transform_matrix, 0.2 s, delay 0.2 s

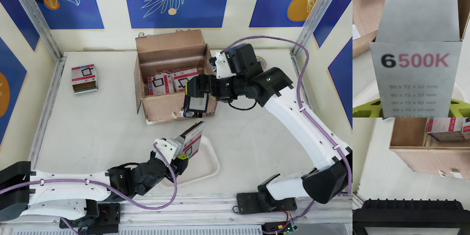R 284 -82 301, 37 65 -67, 24 -76 -61, 90. L 145 -12 163, 64 -66 -40, -66 -73 17, 37. Camera -175 18 942, 51 -3 -86, -7 -100 -1
right matrix: 0.898 0.236 0.371 0.284 -0.067 -0.759 0.647 -0.082 0.435 -0.606 -0.666 0.301; gripper: 0.090
left matrix: 0.402 -0.660 0.635 0.145 -0.153 -0.732 -0.664 -0.012 0.903 0.169 -0.395 0.163; gripper: 0.037

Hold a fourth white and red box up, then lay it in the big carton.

right matrix: 0.843 0.318 0.434 0.286 -0.091 -0.712 0.697 -0.076 0.531 -0.626 -0.571 0.324; gripper: 0.071
left matrix: 0.402 -0.700 0.591 0.166 -0.109 -0.677 -0.728 -0.031 0.909 0.228 -0.349 0.189; gripper: 0.026
